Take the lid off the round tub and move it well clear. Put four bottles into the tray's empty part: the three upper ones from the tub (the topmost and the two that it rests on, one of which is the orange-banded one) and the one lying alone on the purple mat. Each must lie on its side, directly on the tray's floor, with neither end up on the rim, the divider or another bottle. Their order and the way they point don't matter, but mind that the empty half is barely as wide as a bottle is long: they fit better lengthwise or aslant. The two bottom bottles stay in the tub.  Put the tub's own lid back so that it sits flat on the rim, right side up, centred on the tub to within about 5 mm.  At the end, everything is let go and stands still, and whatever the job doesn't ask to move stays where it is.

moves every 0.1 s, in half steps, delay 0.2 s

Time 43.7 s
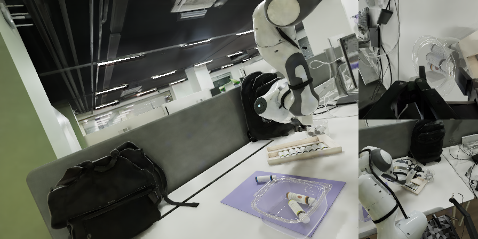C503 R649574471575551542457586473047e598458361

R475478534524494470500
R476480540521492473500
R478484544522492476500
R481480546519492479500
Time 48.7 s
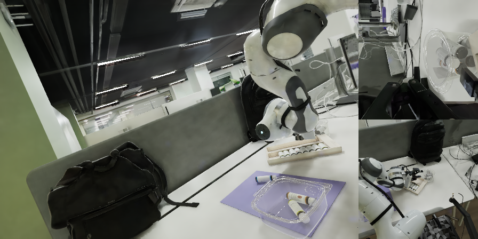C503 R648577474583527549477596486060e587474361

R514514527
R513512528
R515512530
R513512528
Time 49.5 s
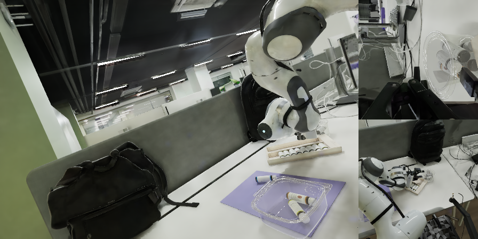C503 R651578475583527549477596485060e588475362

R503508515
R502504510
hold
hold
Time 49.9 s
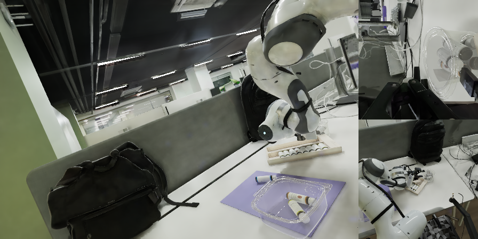C503 R652579478583526550478597486060e588477364

R500496497
R501496496
R499496494
R499498494
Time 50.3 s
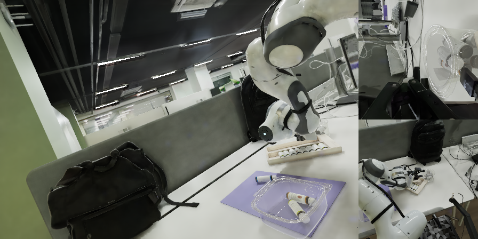C503 R652579479583525550478597487060e588478364

R499498494
R499498494
R499498494
R499498494
R499498494
R499498494
R499498494
R499498494
R499498494
R499498494
R501498496
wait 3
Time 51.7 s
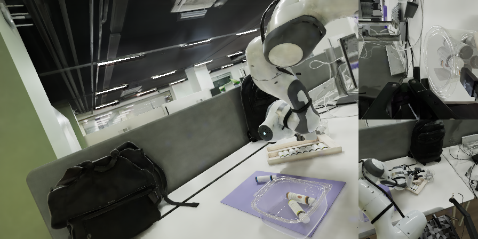C503 R651579478583526550478597487060e588478364

hold
hold
R500502500500500500460
R500502500500500500460
R500502500500500500460
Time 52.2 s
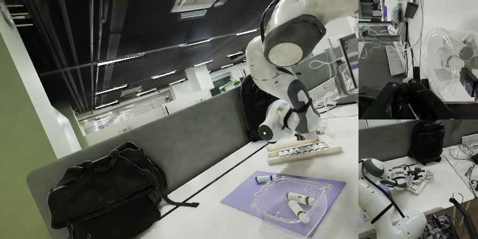C503 R652579478583526550478597487058e588478364

R500502500500500500460
R500502500500500500463
R500500500500500500472
R500500500500500500482
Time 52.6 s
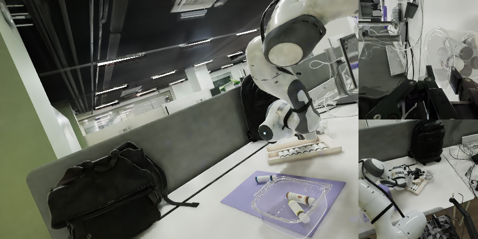C503 R652579478583526550478597487023e588478364

R500500500500500500492
R500500500500500500495
R500500500500500500495
R500500500500500500495
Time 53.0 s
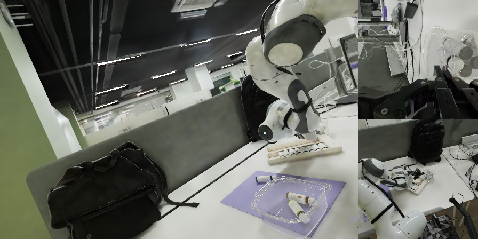C503 R652579478583526550478597487005e588477363

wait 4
R491474495
R480448489
R458444469497496503495
R440448450493494505495
R429458435489490507495
R449470446489492504495
R449478446489490504495
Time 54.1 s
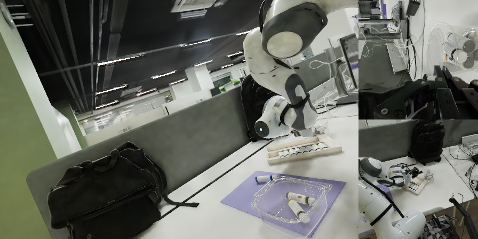C503 R646573475581528552476596487005e587472359

R449482446489488504495
R447484447489486504495
R437486444488484506495
R431488439488482508495
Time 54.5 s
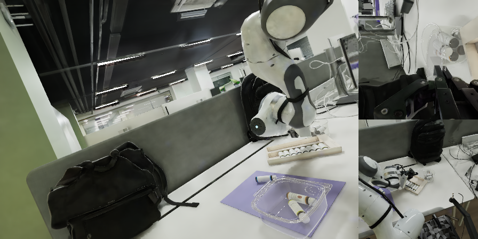C503 R637572467578532554473595483005e586464352

R445488453491484505495
R445492453491484508495
R445498453491484508495
R444504455492484509495
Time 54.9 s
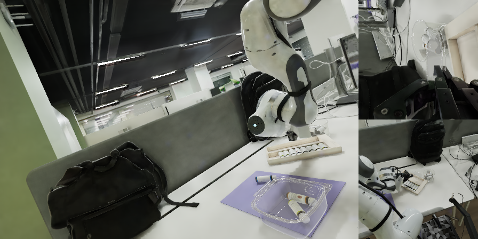C503 R627571459573537557471593476005e586458345

R443510456492484509495
R446512462495486509495
R452514467495486509495
R459514475497488507495
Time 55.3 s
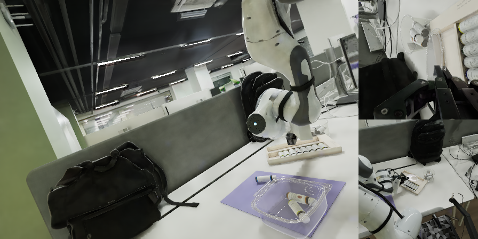C503 R619574451567544560469590470005e587453341

R464512478497488507495
R470512483498490506495
R473512489498490506495
R481504495499492504495
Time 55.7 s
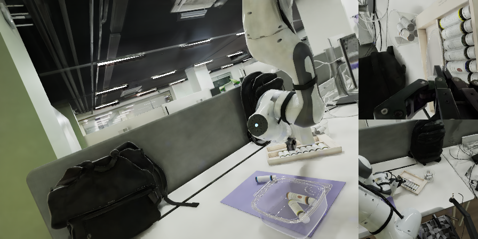C503 R613578446562548561467588465005e588452339

R484506500500494503495
R489504504
R491504505
R494506508
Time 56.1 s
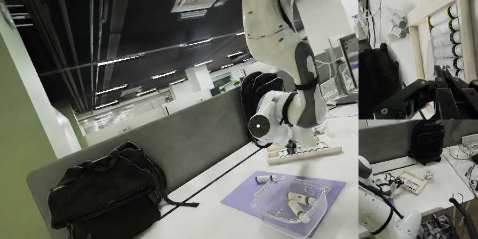C503 R610580444560551562466586462005e588452338

R497510510
R497512513
R499514514
R499514517
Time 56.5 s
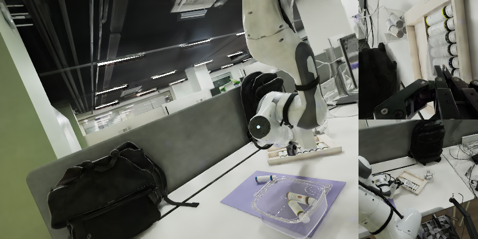C503 R610581443559551562465586462005e587452338

R501512518
R499508520504496498495
R499506520504496498495
R498504522504496498495
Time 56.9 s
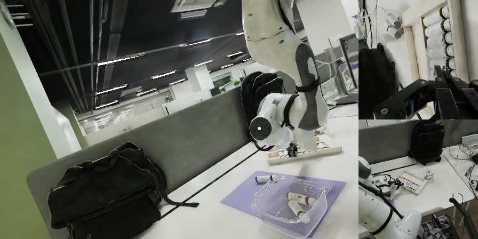C503 R610583442559552562465586462005e587453338

R498504522
R498504522
R498502519
R497500513
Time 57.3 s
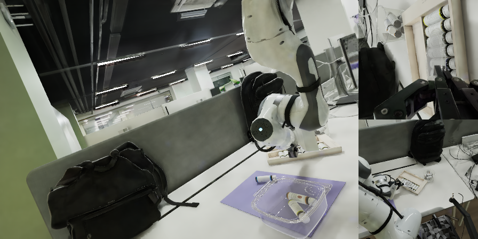C503 R610583443559551563466586462005e586453339

R498500506
hold
hold
hold
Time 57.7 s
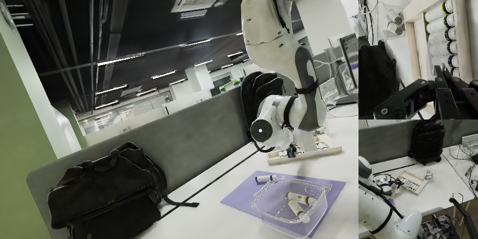C503 R609584445558550564466586463005e586454340

R501496498
R501496498
R501496498
R501496498
R501496498
R501496498
R501496498
R501496498
R501496498
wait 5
R500510497500500500540
R498522496500500500540
R498532496500500500540
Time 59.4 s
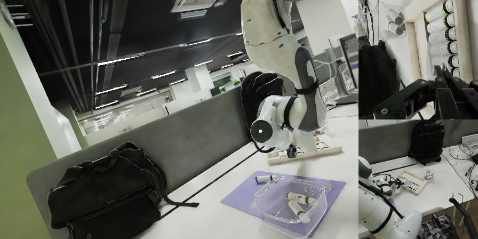C503 R610584445559550564466587463006e586454340

R500540497500500500533
R503538500500502500524
R502538504500500500515
R499538507502500501506
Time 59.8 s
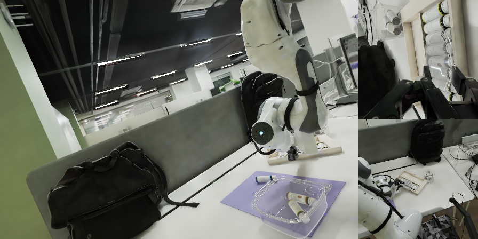C503 R609586444559550564467587463039e585455340

R498534509
R498536509
R498536509
R498536509
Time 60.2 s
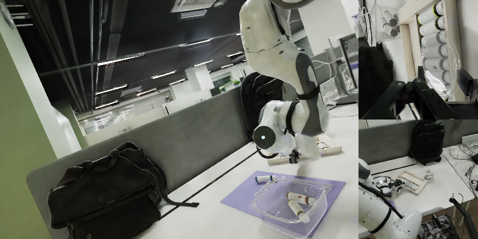C503 R610588443559549564467587464050e584458340

R498536509
R498534509
R498532509
R498530509
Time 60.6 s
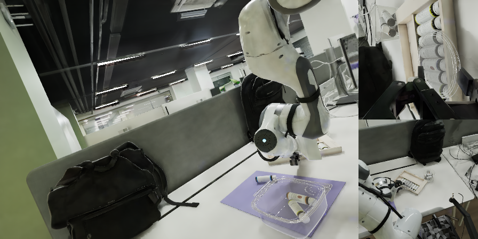C503 R609590443559548564467588464050e583459340

R498528509
R498526509
R499524507
R499524507
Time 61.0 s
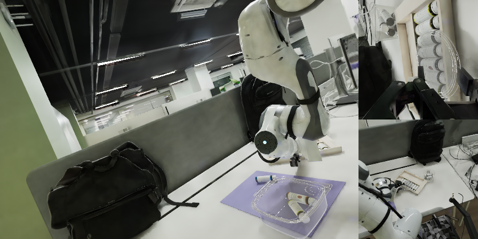C503 R609591443559548565468588464050e582461341

R501522506
R501518506
R500510503
R499504502
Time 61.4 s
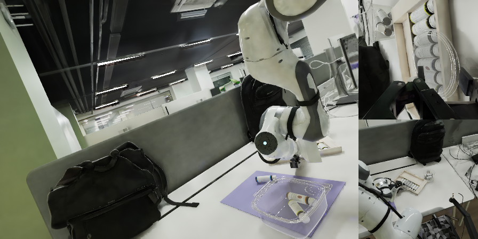C503 R609593444559549564467587464050e582462342

hold
R498496499
R498496499
R500496497
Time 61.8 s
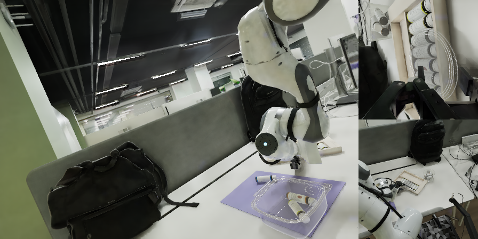C503 R609594444558550564466587463050e581463343

R500496497
R500496497
R500496497
R500496497
R500496497
R500496497
R500496497
R500496497
R500496497
R500496497
R501496498
R503496497
R503498497
R504498498
R504498498
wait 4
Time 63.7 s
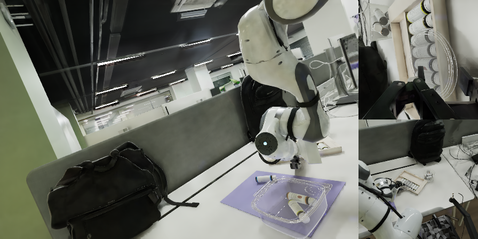C503 R609594444558550564466587463050e582462342

hold
R487494487
R474488474
R464474461496500502500
R461464453491500505500
R458440451477500515500
R457420448466500524500
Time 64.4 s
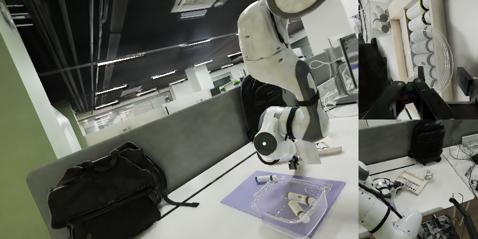C503 R605592442557550565466586463050e583460340

R448426456455498531500
R438442463450498537500
R423468474447496540500
R414490485447494540500
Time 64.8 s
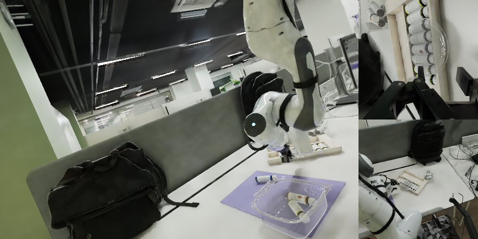C503 R598583436551563559460578452050e592447338

R405504490450492540500
R400512497452492538500
R394514504454492538500
R392514510454492538500
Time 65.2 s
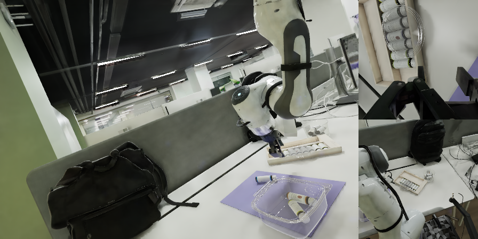C503 R586580432536584541448554434050e605439342

R421514516467494528500
R431514516472494526500
R437520511472496521500
R443522508475496518500
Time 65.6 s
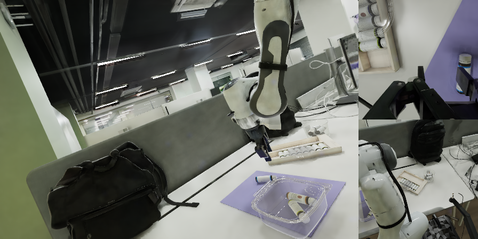C503 R573579432520595524444531423050e611438347

R446524510475498516500
R450528511477498515500
R454530512479500514500
R463530514483500512500
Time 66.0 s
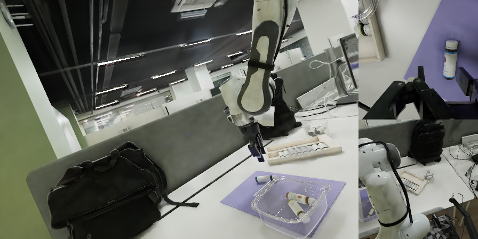C503 R565579431511598515444518419050e613439351

R467528512484500510500
R468528511484500510500
R468526511484500510500
R471526510485502509500
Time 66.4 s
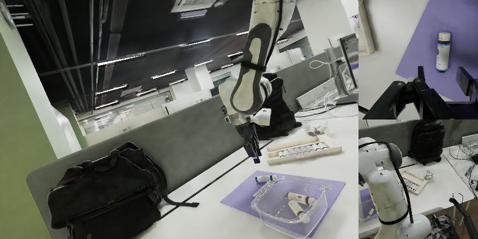C503 R561579431506599509445511417050e614440353

R473526511485502509500
R472526509485502509500
R477526510488502508500
R481526511489502507500
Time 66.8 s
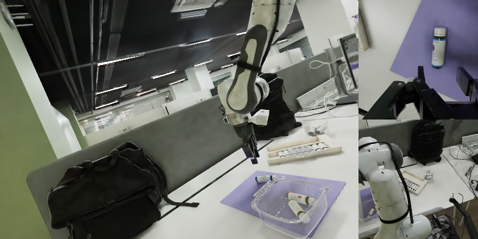C503 R559579431503600505445506417050e614441355

R485526509491502505500
R487526507491504505500
R487524507492504504500
R488524508493504505500
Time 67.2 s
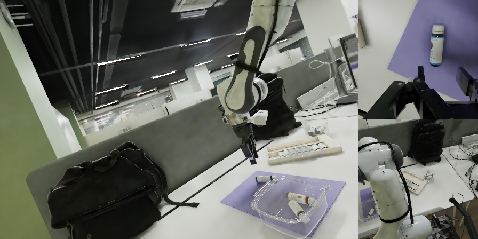C503 R558580432502600503445504416050e614442356

R490522510495502503500
R494518508
R496510505
R496502502
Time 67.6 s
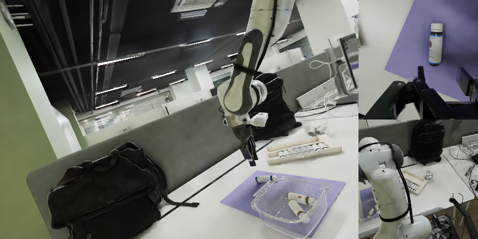C503 R557582432501600501444501417050e613444358

R498496499
R500494497
R503494497
R504494495
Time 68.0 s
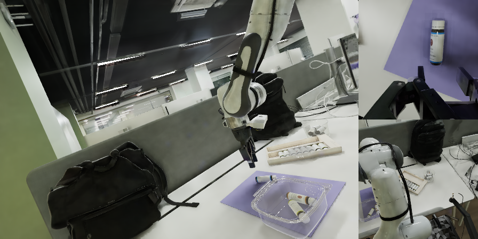C503 R556583433500600500444500417050e613445359

R504496495
R504496495
R504496495
R504496495
R504496495
R504496495
R504496495
R504498495
R503500497
hold
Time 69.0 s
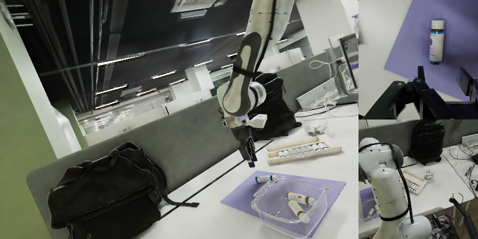C503 R556583433500600500444500417050e613445359

hold
hold
hold
hold
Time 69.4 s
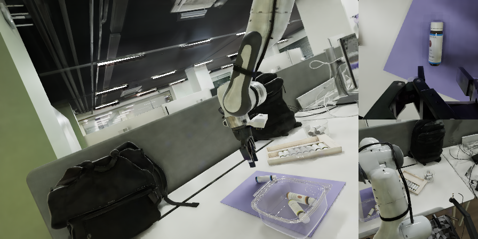C503 R556583432500600500444500417050e613445359

R509514495
R518530487
R523542480
R525548482502498501500
R521548486
R515550494
R509548502
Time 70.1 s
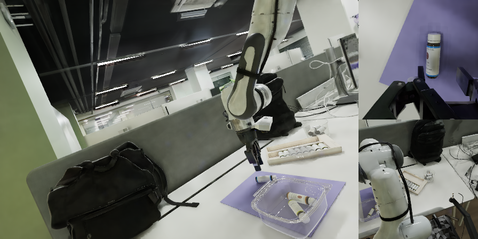C503 R560587428501600498444499417050e613445359

R504548508
R500540513
R497538516
R496534517503496503500
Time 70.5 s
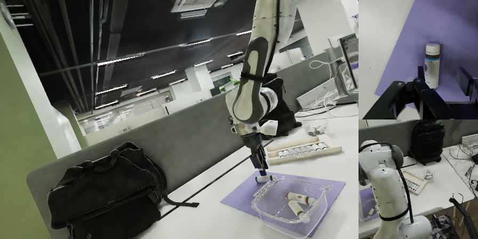C503 R562592426501600498444499417050e613446360

R496530517503496503500
R495530519503496503500
R495532519505496504500
R494532521506498502500
